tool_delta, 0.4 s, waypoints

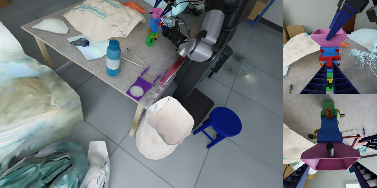R 221 579 1158, -44 86 -25, 49 0 -87, 92. L 266 629 1076, -50 2 87, 87 0 50, 14. Camera 868, 14 81 57, 99 -17 0

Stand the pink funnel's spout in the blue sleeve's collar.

R501500500500500500459 L501500518500500500486
